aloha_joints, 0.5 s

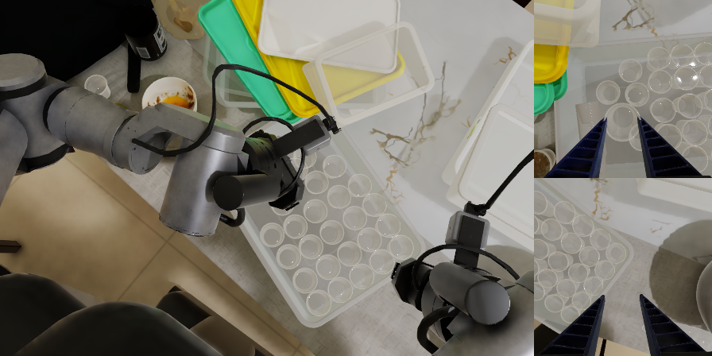R joints -78 -81 73 -134 -75 71 -29, 317 -204 150, 25 7 -97, 26 -96 0, 46. L joints -46 42 -51 -128 33 89 37, 359 49 106, 46 -23 -86, -45 -89 0, 40. Camera 186 -15 821, 19 13 -97, 57 -82 0
[-0.810, 0.741, -0.888, -2.242, 0.583, 1.547, 0.647, 0.38, -1.359, -1.410, 1.270, -2.335, -1.315, 1.231, -0.502, 0.45]

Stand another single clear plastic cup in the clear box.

[-0.756, 0.733, -0.941, -2.185, 0.508, 1.462, 0.663, 0.37, -1.359, -1.410, 1.270, -2.335, -1.315, 1.231, -0.502, 0.45]
